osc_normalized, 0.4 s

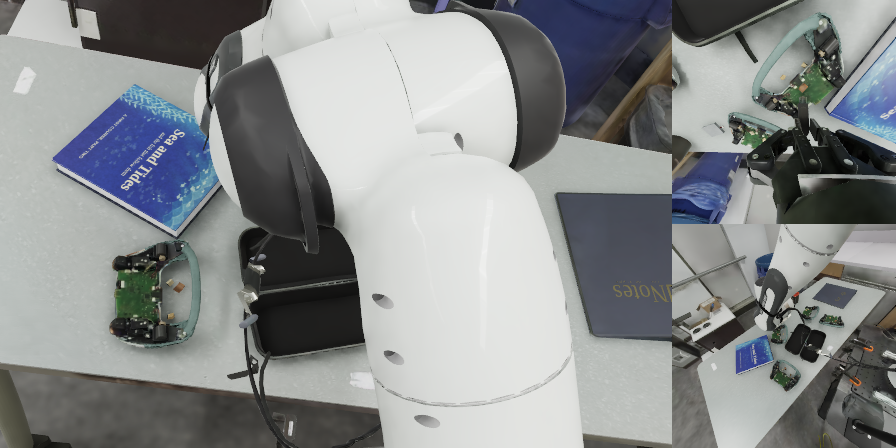R 698 40 81, 25 -5 -97, 18 98 -1, 18. Camera 10 199 888, 52 -23 -82, -13 -97 18

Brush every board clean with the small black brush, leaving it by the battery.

[-0.077, 0.041, -0.010, 0.000, 0.000, 0.000, 1.00]
